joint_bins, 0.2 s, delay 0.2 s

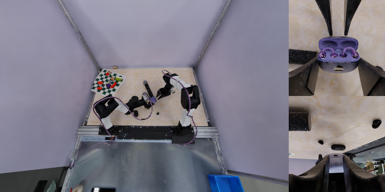R joints 17 107 81 -68 -21 79, 287 -119 108, -18 34 -92, -88 -47 0, 23. L joints -50 101 31 61 13 2, 255 -56 100, 44 -88 -18, -89 -45 1, 65. Camera -186 -29 974, 49 4 -87, 1 -100 -4

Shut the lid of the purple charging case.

142 124 134 123 152 143 65 128 128 128 129 129 128 69
